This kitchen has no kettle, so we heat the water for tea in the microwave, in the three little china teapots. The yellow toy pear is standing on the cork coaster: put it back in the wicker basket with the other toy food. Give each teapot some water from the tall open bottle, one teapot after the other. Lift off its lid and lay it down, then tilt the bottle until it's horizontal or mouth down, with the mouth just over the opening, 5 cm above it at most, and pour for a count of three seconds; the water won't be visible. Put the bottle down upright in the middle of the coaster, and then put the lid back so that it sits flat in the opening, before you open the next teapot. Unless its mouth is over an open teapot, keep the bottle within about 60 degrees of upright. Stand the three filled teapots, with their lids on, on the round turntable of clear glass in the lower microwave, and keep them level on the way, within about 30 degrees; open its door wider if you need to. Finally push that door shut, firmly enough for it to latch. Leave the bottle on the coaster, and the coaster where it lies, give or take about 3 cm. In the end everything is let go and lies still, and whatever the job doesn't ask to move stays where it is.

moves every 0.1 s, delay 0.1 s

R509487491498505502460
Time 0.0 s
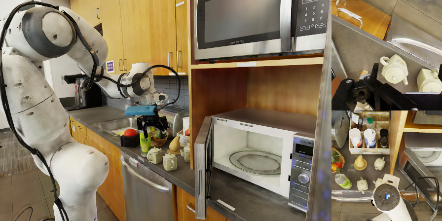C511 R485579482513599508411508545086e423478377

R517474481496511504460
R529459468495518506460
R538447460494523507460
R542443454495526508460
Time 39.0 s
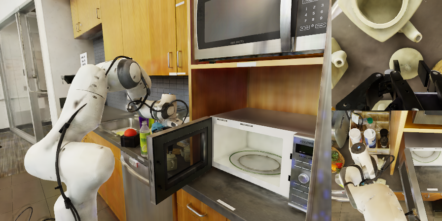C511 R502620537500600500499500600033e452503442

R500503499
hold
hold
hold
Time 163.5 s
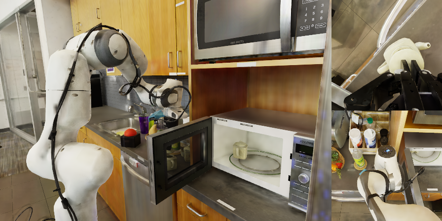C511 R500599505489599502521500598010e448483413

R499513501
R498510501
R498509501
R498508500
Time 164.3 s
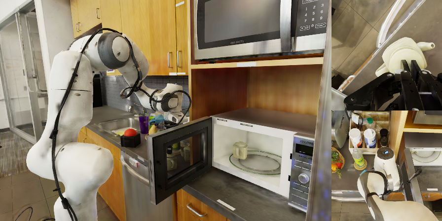C511 R501605505490600501521501598010e449484416

R496503499
R496502499
R496501499
R496501499
R496501499
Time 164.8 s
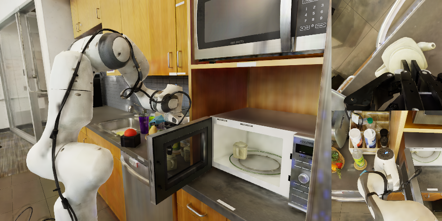C511 R501606505490600501521501598010e449485417

R496500499
R497499498
R497499498
R497499497
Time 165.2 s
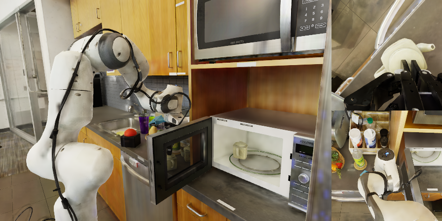C511 R501606505490599502521500598010e449485416

R498499498
R498499498
hold
hold
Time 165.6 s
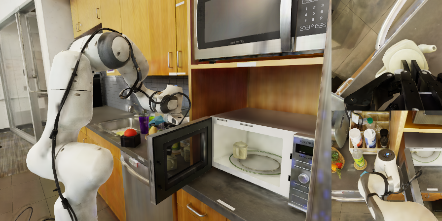C511 R500606505489599502521500598010e448484416

hold
hold
hold
R500499501500500500523
R500499501500500500523
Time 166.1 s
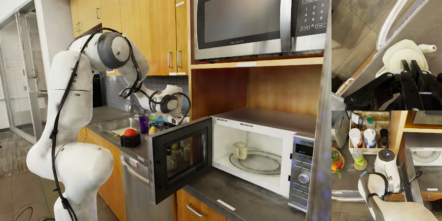C511 R500606505489599502521500598010e448484416

R500499501500500500522
R501499501500500500513
R501499500500500500505
hold
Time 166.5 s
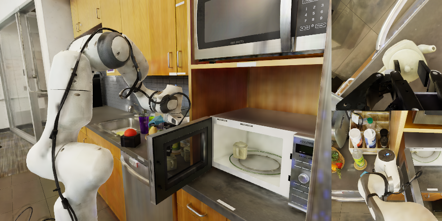C511 R500606505489599502521500598032e448484416

hold
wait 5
R502485501499501498540
R503470502499502497540
R501471506497507490540
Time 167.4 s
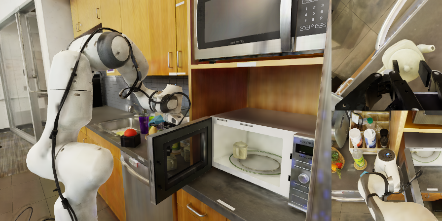C511 R500605505490599503521499598040e448484415

R498477509494512485540
R494488512492515481532
R491497514491516479524
R493501515491517478514
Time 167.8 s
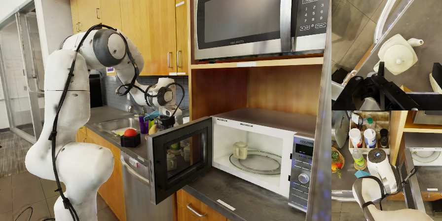C511 R500598508503600499530500596076e445482413

R496501517491518478506
R499502517490518479500
R501503519489518479500
R502504520488518479500
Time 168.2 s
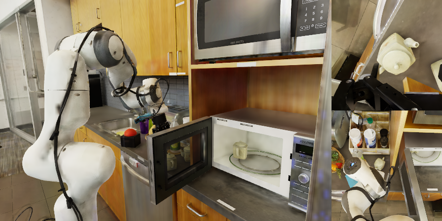C511 R496597510521597489544500590086e442483416

R503505521487518479500
R503506521487518479500
R504506521486518479500
R504507521486518480500
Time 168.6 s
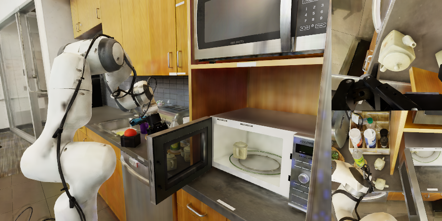C511 R494597513534590473559502581086e440488425

R505507521486518480500
R506509519486518481500
R506510518485517482500
R506514515485518483500
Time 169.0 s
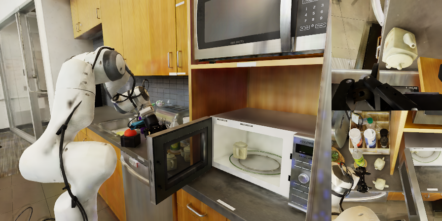C511 R492598515540580455572503569086e438496438

R505516513486518485500
R505515512490514488500
R504515510494510492500
R503513508497508494500
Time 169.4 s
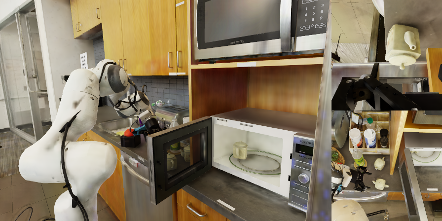C511 R493601516541568439582503558086e437508450

R501510504498507496500
R501509502499507496500
R501510501499507497500
R501511500499507497500
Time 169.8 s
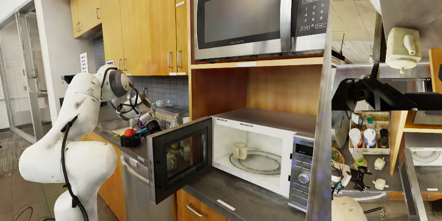C511 R494604515539565435585502553086e437513453

R501510501499505497500
R501509503500504497500
R501507504500503497500
R501505505500503498500
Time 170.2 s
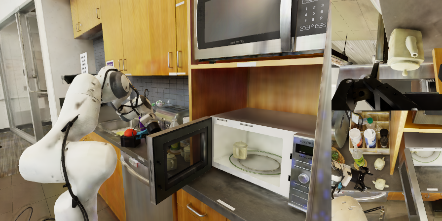C511 R494605514538564433586502551086e437514454

R501505505500503498500
R501505505500503498500
R501505504
R501504503
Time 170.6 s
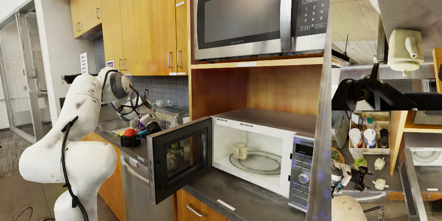C511 R494605515537564433587501549086e438515455

R501503502
hold
hold
R500498499
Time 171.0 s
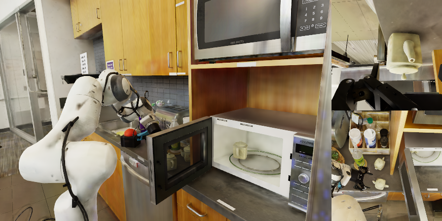C511 R494607516537564432588500548086e438517456

R499498499
R499499499
R499499498
R499499498
R499499498
R499499498
R499499498
R499499498
R499499498
R499499498
R499499498
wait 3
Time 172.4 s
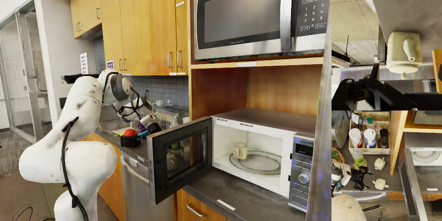C511 R494606515537564432588500548086e438517456

hold
hold
R500501502
R500501502
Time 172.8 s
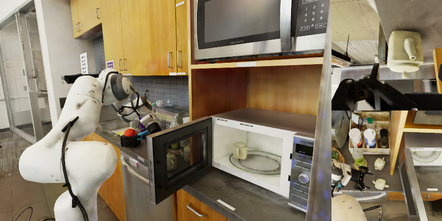C511 R494606515537564432588500548086e438517456

R503508497497499498500
R506514492493499496500
R510519486490499494500
R513521484488499492500
R515518485489499492500
R515514487490499492500
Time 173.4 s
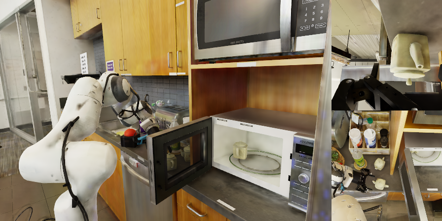C511 R495611511537559428588503548086e438519457

R514509490492499492500
R513504492493499492500
R512503493494499493500
R510501496495499494500
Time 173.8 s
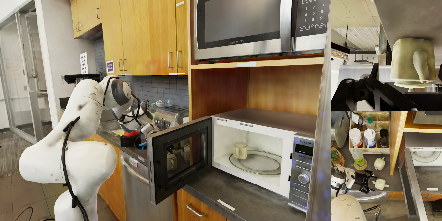C511 R497615507539553425588503548086e438522459

R510501496495499494500
R511501495495499493500
R511502494494499493500
R511502495495499493500
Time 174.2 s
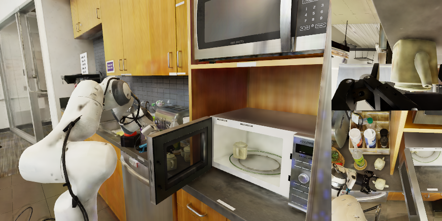C511 R498616505540551424588503548086e438523459

R510501498496499494500
R509500500496499494500
R508498501497499495500
R508498502497499495500
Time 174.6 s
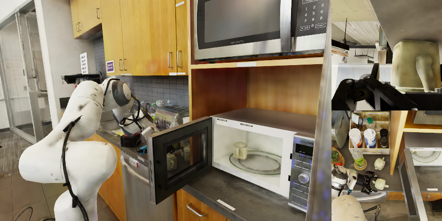C511 R498617504540549423588503548086e437524459

R507498502497499495500
R506499502498499496500
R504500503498499497500
R502500504
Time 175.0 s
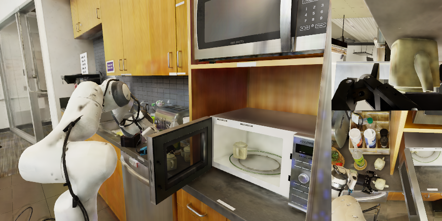C511 R500616504543546422587501548086e437524460

R501499503
R501499502
hold
hold
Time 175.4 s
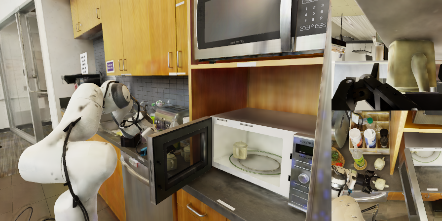C511 R500616505544544422587500549086e436526461

hold
hold
hold
R500501499500500501460
R500501499500500501460
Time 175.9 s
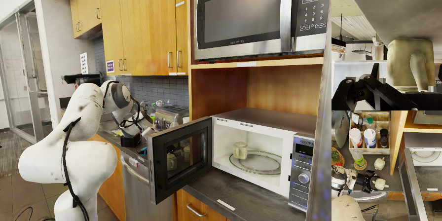C511 R500616505544544422587500549084e436526461

R500483499501500501460
R500466499501500501460
R499443497503497502460
R499424496504493504460
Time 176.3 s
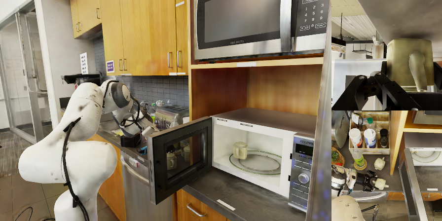C511 R501613505544544422587499549065e436524460

R498412492506489505460
R496408486507486506490
R496410479507484507490
R497415474507482508490
